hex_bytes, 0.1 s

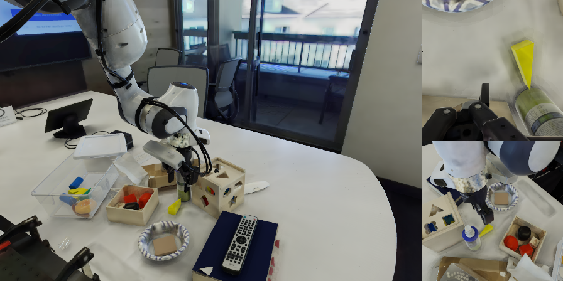R -112 521 737, -10 99 4, -79 -11 60, 68. Camera 642, 0 44 90, 100 1 0

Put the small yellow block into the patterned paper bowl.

8087F68657FC8017F33A9
